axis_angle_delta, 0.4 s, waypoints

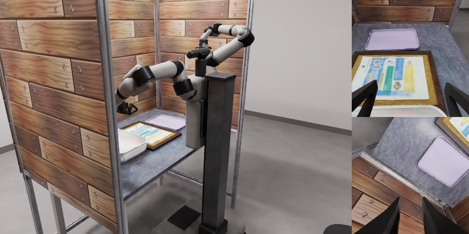R 215 -294 491, 0 5 -100, 76 65 4, 26. L 353 225 262, 0 -95 -33, -100 0 0, 80. Base. Camera -769 1193 739, 59 -73 -34, -78 -63 0

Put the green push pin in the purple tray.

right position: 11.9 -5.7 -9.0; rotation: 0.52 0.23 -0.82 17.5; gripper: 2.5
left gripper: 7.9
base: 0.0 0.0 0.0
